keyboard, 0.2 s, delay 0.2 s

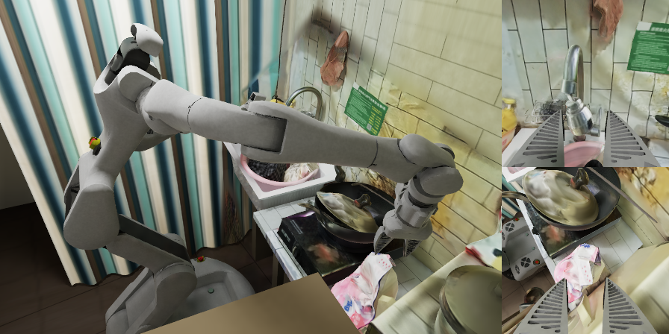R 369 716 657, 3 97 26, 99 0 -12, 65. L 168 717 1444, 89 24 38, 39 0 -92, 75. Base. Camera 1021, 0 56 83, 100 0 0

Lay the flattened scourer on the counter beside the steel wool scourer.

L> a21 r9 s6
